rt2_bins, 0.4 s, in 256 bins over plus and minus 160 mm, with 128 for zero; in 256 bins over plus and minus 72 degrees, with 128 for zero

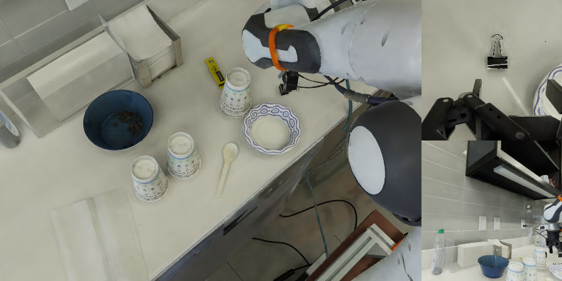R 490 -288 83, -8 -9 -99, -84 55 1, 78. Camera 165 233 882, 34 -29 -89, -64 -77 0

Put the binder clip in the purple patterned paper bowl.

0 127 124 117 127 130 135 31
